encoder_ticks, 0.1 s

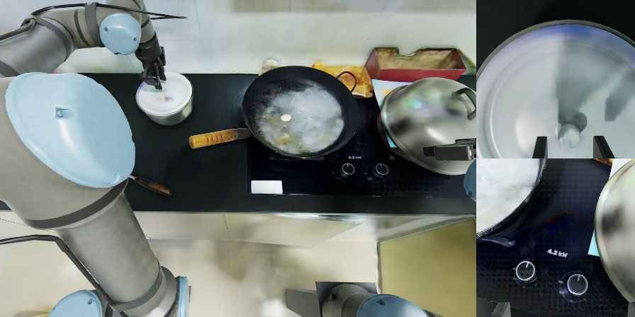R joints -108 -65 -128 -56 110 -29, 356 -461 258, 46 21 -86, 27 -96 -9, 87. L joints -81 -117 -83 -71 89 -71, 672 264 133, 1 0 -100, 98 -18 1, 37. Camera 81 -9 741, 45 1 -89, 1 -100 -1
817,1312,597,1406,3302,1714,87,1126,718,1102,1241,3059,1241,37

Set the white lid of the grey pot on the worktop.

817,1312,597,1406,3302,1714,87,1127,711,1087,1262,3059,1241,37
